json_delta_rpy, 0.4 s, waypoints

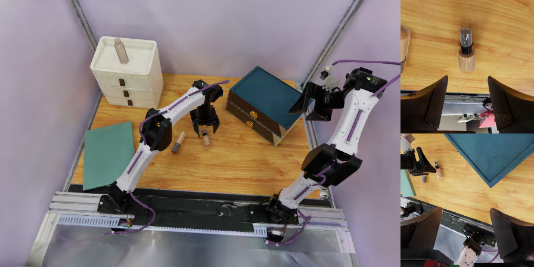R 313 -359 302, 45 45 -77, 6 -88 -48, 85. L 341 -16 77, -4 -7 -100, 26 -96 5, 66. Camera -182 6 949, 51 1 -86, 5 -100 3

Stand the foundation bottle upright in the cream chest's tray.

{"right": {"rotation": {"roll": 0.0, "pitch": 0.1, "yaw": 0.0}}, "left": {"position": {"x": -5.9, "y": -2.9, "z": -60.3}, "rotation": {"roll": 1.7, "pitch": 2.3, "yaw": 1.2}}}
